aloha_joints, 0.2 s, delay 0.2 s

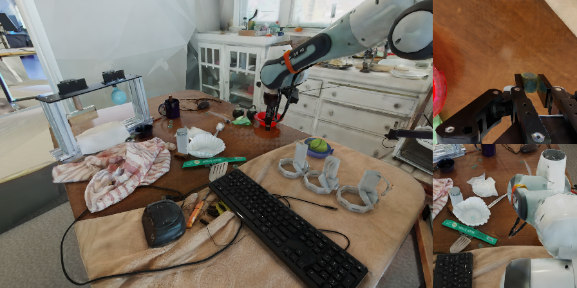R joints -27 50 -3 -74 1 127 -45, 664 -365 73, 3 -2 -100, -25 97 -3, 19. Camera 372 515 522, 47 -72 -51, -84 -54 -2
[-0.469, 0.874, -0.049, -1.298, 0.025, 2.214, -0.780, 0.22]

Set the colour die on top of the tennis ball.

[-0.500, 0.611, -0.061, -1.657, 0.035, 2.272, -0.817, 0.01]
